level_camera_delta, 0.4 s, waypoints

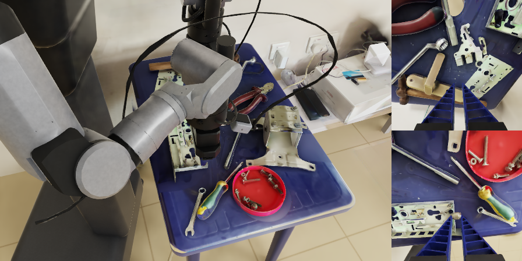R 18 653 446, 5 100 1, 16 0 -99, 18. L 11 627 742, -4 100 8, -90 0 -45, 16. Camera 705, 0 77 64, 100 0 0

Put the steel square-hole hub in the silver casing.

R465504541500497500482 L500500500500500500501
